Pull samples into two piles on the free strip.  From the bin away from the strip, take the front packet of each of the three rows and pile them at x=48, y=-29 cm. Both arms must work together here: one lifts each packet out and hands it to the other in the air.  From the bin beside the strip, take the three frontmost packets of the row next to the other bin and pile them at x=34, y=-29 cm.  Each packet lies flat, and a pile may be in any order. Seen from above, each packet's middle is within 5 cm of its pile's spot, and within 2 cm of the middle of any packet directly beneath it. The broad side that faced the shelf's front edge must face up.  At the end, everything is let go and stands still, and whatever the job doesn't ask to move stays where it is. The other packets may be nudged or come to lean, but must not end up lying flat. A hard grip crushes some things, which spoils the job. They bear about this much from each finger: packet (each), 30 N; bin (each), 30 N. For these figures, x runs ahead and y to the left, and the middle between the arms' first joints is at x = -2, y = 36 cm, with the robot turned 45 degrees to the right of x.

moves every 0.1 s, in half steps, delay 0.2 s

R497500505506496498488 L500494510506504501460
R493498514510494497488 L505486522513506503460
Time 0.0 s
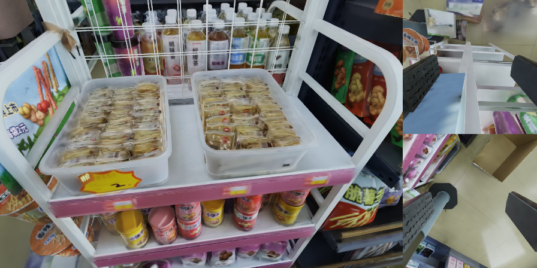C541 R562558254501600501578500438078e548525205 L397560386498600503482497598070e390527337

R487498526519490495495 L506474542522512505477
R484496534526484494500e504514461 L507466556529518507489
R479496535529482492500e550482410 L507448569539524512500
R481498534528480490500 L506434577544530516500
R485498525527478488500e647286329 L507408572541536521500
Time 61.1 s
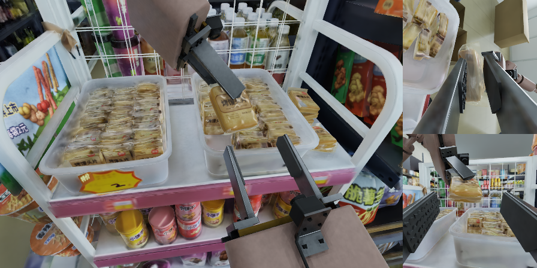C541 R521547305474466590596500527069e538539170 L516540321568560458521430432017e394513352

R487484541
R489486534498500501495
R490488526498500501495
R496494514500500500493
R498498504500498500493
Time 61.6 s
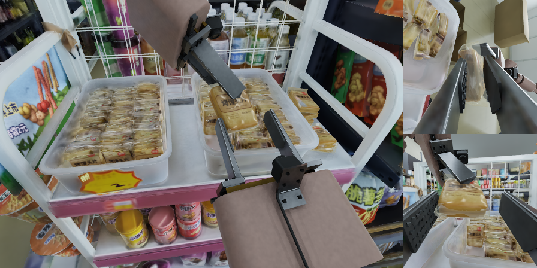C541 R518543315474467591596501527064e538539176 L516540321568561458521430432017e394513352

R500500500500500500493
R500500500500500500493
R500502500500500500493
R500500500500500500493
R500500500500500500493
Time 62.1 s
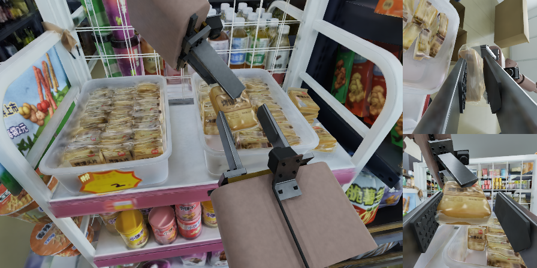C541 R518543316474467591596501528052e538539177 L516540321568561458521430432017e394513352

R500500500500500500493
R500500500500500500493
R500500500500500500495
R500500500500500500495 L502500499499500498517
R500500500500500500507 L502502499500500500517
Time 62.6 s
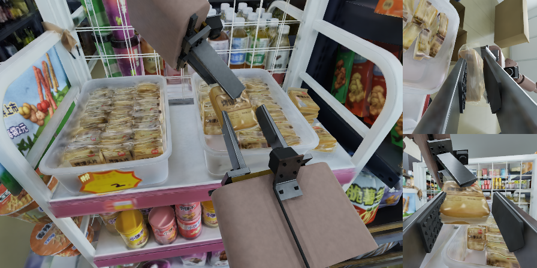C541 R518543316474467591596501528049e538539177 L516539321568560458521429432022e393512352

R502510490 L496492508500500500506
R506522479 L494482518
R519524482493502498500 L493470529e491470530
R530524486486504496500 L490460539e491460536
R549512506470508491500 L492466538
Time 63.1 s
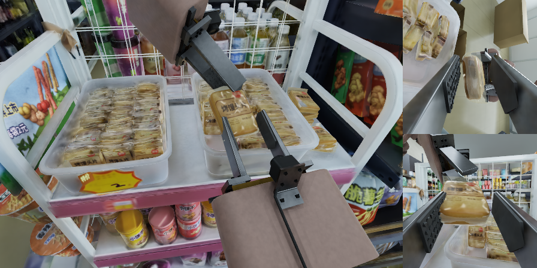C541 R519546313474468591596501528049e541537175 L515536324568560457520429433033e393511354

R567500525456512490500 L495476525
R579494534455512485500 L497488513
R584498540456512487500 L498496504
R595508549461510488500
R597512555464508488500
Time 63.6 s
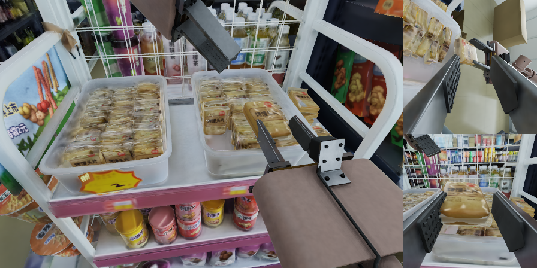C541 R538550320483509598599503517049e558516176 L514531330568560458520429432033e392505359

R599516561468506490500
R600518566471502490500 Le496490508
R584518558475502492500 Le498490510
R566514549480500491500
R544508539488500495500
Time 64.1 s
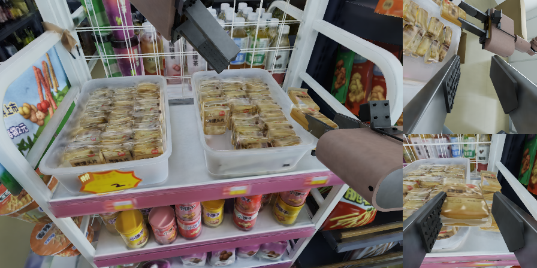C541 R564558334490537592599501510049e569490196 L513531330568560458520429432033e391505359

R528502528493500495500
R511502514
R501498507
hold
hold
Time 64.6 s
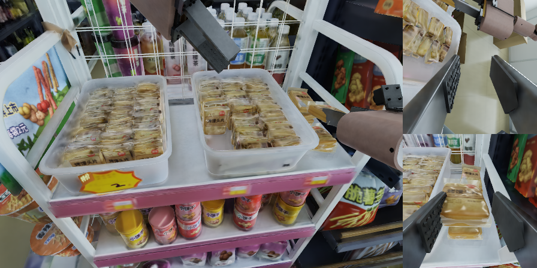C541 R569559338491542590599500510049e568482207 L513531330568560458520429432033e391504360

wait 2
R500512500496500501500
R500524500492500499500
R498536501490498498500
R497544503489500499500
R497538503492500499500
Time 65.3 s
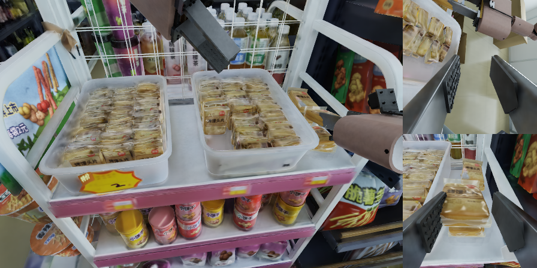C541 R569564338491546588599500510049e567481210 L513531330568560458520429432033e391504360

R497526503
R497520503
R498518501
R499512498
R499504498
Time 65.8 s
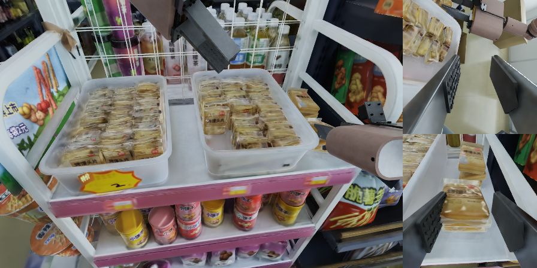C541 R569571339491550586599500510049e564483214 L513531330568560458520429432033e391504360

hold
hold
R500500500497500500515
R501502502497500500515
R500500500500500500505
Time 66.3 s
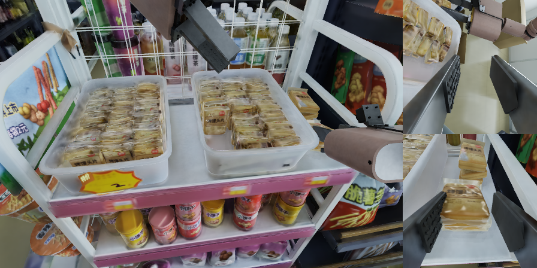C541 R568572338491551586599501510060e564483215 L513531330568560458520429432033e391504360

hold
R502492493
R506484485
R506480479
R509478477
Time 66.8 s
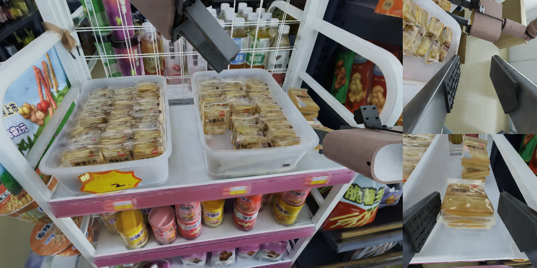C541 R568570337490550586599501511063e565481213 L513531330568560458520429432033e391504360

R508468465
R507460455
R511458450
R508456447
R508466460
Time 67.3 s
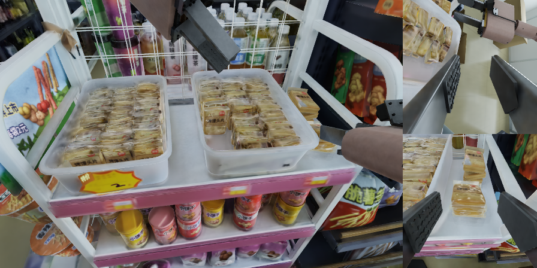C541 R569561327490550586599501511063e570473204 L513531330568560458520429432033e391504360

R508476472
R504488486
R505496496
hold
hold
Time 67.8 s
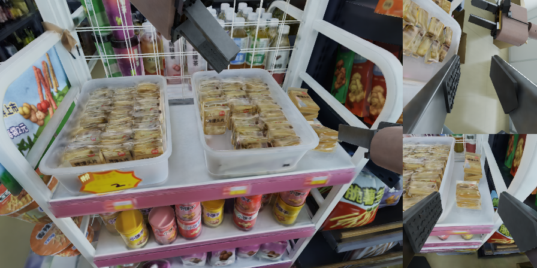C541 R570556322490550586599501511063e573468197 L513531330568560458520429432033e391504360

hold
hold
hold
hold
hold
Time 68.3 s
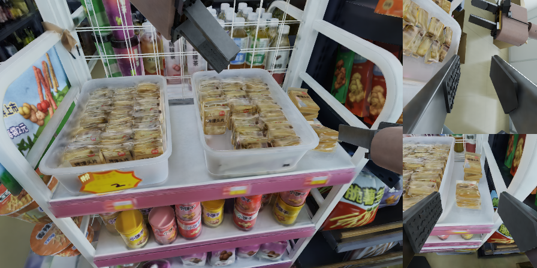C541 R570556322490550586599501511063e573468197 L513531330568560458520429432033e391504360

hold
hold
hold
hold
hold
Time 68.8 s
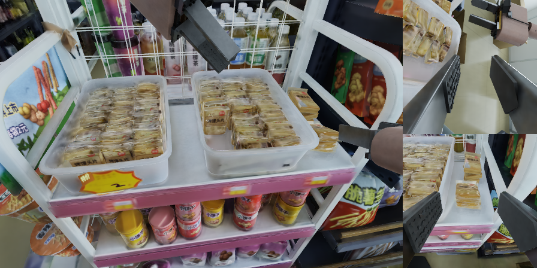C541 R570556322490550586599501511063e573468197 L513531330568560458520429432033e391504360

done
